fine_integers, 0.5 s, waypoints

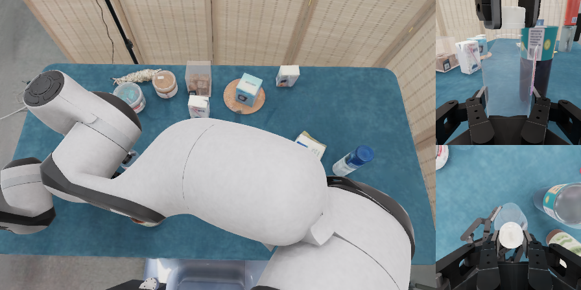R 439 268 180, 2 1 -100, -55 -84 -2, 31. L 444 268 77, 39 -90 -22, -92 -39 -1, 55. Camera 235 -28 840, 36 5 -93, 10 -99 -1
43923,26797,18030,-29986,8957,-258,3074,44359,26836,7681,16905,-11267,13645,5518

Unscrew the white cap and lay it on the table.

44403,26863,18587,-31048,-4865,66,1,43925,27316,7254,17285,-11361,13253,1501
